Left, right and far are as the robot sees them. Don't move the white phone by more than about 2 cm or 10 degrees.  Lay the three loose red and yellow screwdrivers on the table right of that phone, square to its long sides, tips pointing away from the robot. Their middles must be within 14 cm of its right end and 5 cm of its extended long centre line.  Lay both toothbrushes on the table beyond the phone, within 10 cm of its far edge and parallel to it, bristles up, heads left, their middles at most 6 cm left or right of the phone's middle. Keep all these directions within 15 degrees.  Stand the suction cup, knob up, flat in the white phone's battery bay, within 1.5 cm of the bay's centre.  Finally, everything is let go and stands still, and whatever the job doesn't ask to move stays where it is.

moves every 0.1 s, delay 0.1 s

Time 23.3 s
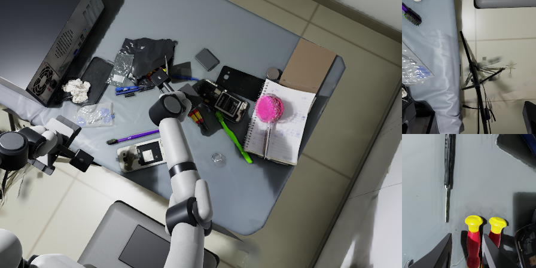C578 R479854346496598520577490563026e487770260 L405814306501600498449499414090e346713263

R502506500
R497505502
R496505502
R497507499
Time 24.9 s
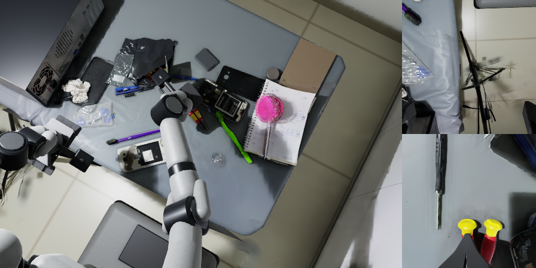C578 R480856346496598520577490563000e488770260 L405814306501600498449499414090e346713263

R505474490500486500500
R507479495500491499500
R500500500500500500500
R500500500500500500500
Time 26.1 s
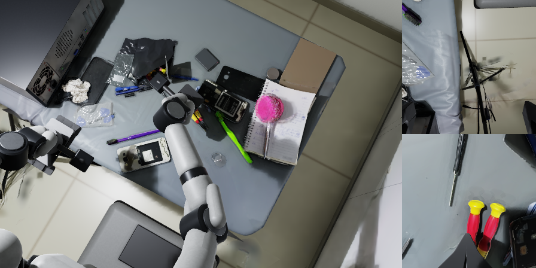C578 R480850344494598520568489572000e495770256 L405814306501600498449499414090e346713263

hold
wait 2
R502501504500506500516
R504503509499512500516
R500508509500511499519
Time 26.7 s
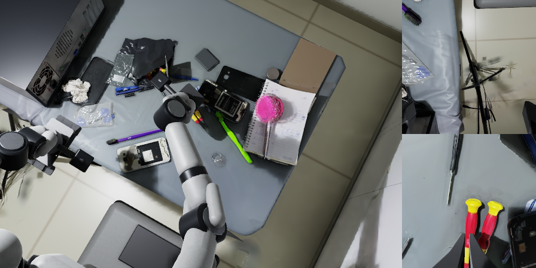C578 R482850346495598520574490566015e493769258 L405814306501600498449499414090e346713263

R494513505500507499508
R495510501500503499500
R498504501
R499500502
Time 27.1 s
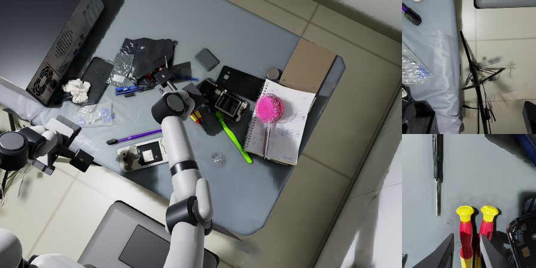C578 R481853346497598519579491561022e487769260 L405814306501600498449499414090e346713263

R500500502
R499500502
hold
hold
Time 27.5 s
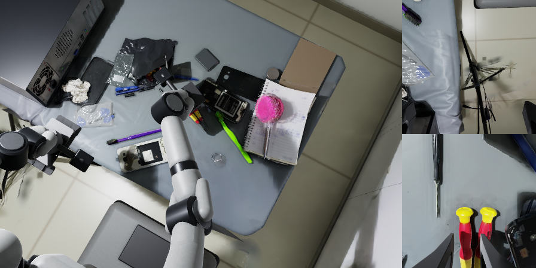C578 R481853347497598520578490561022e487769260 L405814306501600498449499414090e346713263

hold
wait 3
R498502500
R497504500
R496506500500499501500
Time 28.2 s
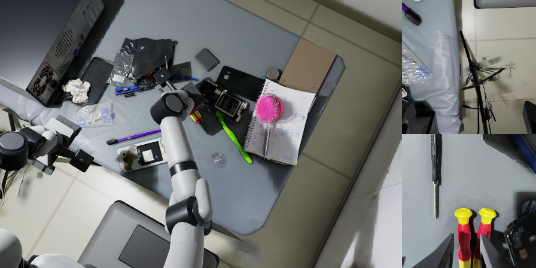C578 R480853347498598520578489562022e487769260 L405814306501600498449499414090e346713263

R498508500
R500508499
R499508499
R499507500
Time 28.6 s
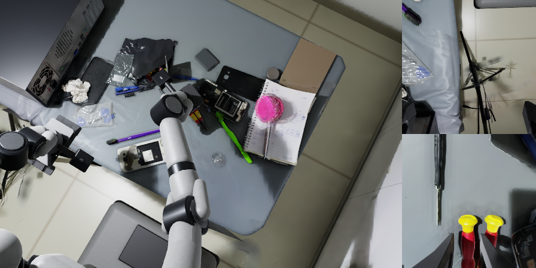C578 R480856347497598520577489563022e485770261 L405814306501600498449499414090e346713263

R499507500
R499506500
R499505500
R499504500
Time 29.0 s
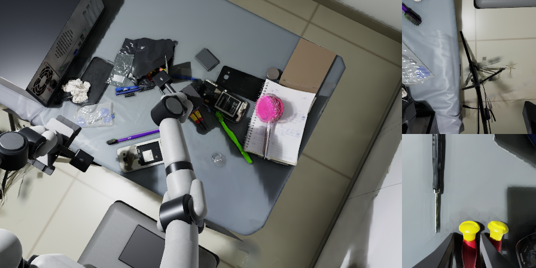C578 R480859347497598520577489563022e484770262 L405814306501600498449499414090e346713263

R500504499
R500504498
R500504498
R500503497
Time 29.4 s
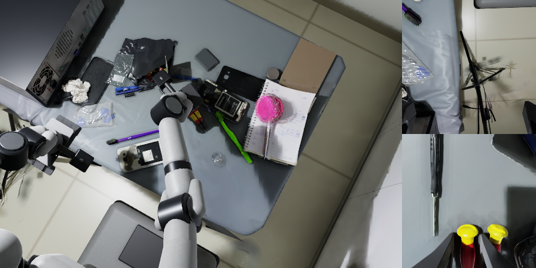C578 R480859348498598521577488563022e483769262 L405814306501600498449499414090e346713263

R500504497
R500504496
R500503497
R499502498
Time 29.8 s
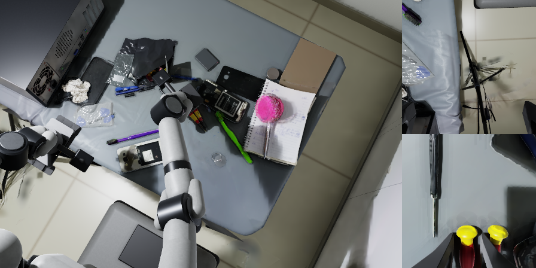C578 R480859348498598521577488563023e483769262 L405814306501600498449499414090e346713263

R499502498
R499502498
R499502498
R499502498
R499502498
R499502498
R500502498
R499502498
R499502498
R499502498
R501502496
R504502493
R504502493499501501494
R506502496499501500494
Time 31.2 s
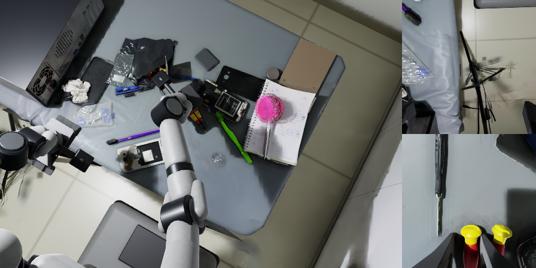C578 R479859347496598522577489563021e484770261 L405814306501600498449499414090e346713263

R507501498499501499481
R507501498500500498484
R509500496500500498491
R508499498500500498491
